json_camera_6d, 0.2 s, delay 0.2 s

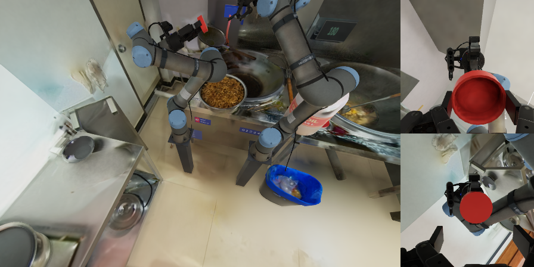R 98 -536 686, -87 36 34, 45 86 25, 88. L 6 -495 726, 88 -35 -33, -19 37 -91, 67. Camera 1016, -2 -54 -84
{"right": {"position": [0.098, -0.536, 0.686], "rotation": [0.196, -0.372, 0.907, 0.451, 0.856, 0.254], "gripper": 0.088}, "left": {"position": [0.006, -0.495, 0.726], "rotation": [-0.442, -0.861, -0.251, -0.195, 0.365, -0.910], "gripper": 0.067}}

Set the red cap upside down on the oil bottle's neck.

{"right": {"position": [0.072, -0.523, 0.700], "rotation": [0.194, -0.375, 0.906, 0.451, 0.855, 0.257], "gripper": 0.088}, "left": {"position": [0.005, -0.494, 0.726], "rotation": [-0.442, -0.861, -0.251, -0.195, 0.365, -0.910], "gripper": 0.028}}
